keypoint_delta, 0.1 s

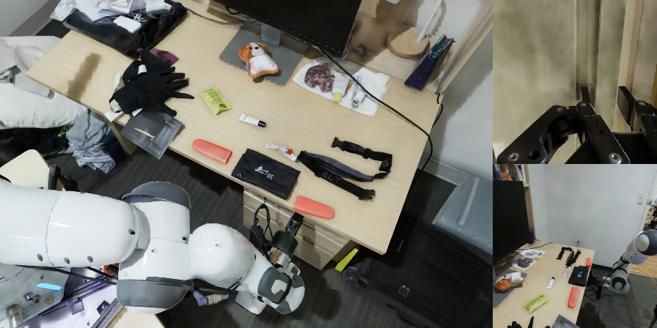R 180 1048 389, 51 0 86, 0 -100 0, 33. Camera 931, 0 89 45, 100 0 0

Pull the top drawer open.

R501499500498468501498533501
